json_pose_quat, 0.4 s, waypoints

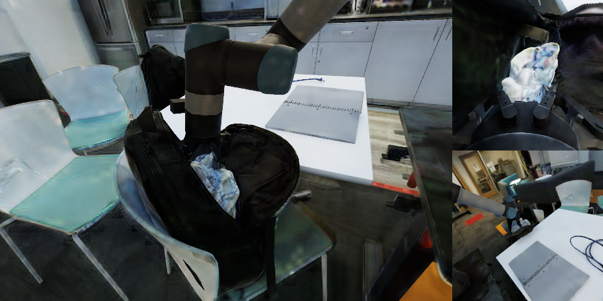R 631 218 36, 11 17 -98, -54 -82 -20, 65. Camera 381 532 369, 40 -71 -57, -89 -44 -8
{"arm": {"position": [0.631, 0.218, 0.036], "rotation": [0.096, -0.954, 0.284, -0.028], "gripper": 0.065}}

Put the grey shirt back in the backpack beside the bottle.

{"arm": {"position": [0.629, 0.225, 0.017], "rotation": [0.049, -0.957, 0.285, -0.013], "gripper": 0.026}}
